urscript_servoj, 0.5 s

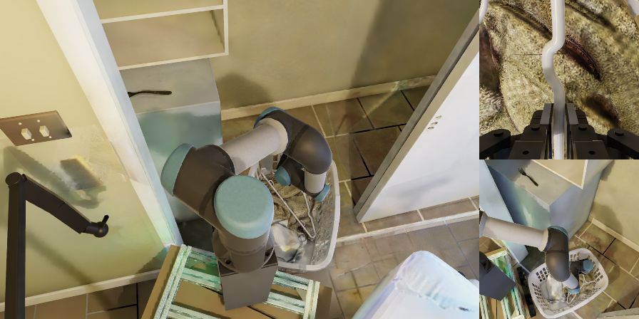R joints -230 28 46 -165 -84 257, 501 -350 161, 9 5 -100, 80 -60 4, 8. Camera -303 78 1645, 55 -12 -83, -21 -98 0
servoj([-4.0150, 0.4860, 0.8023, -2.8749, -1.4735, 4.4792])
rq_move(231)

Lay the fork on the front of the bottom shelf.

servoj([-4.0154, 0.3883, 0.9484, -2.9231, -1.4751, 4.4759])
rq_move(153)
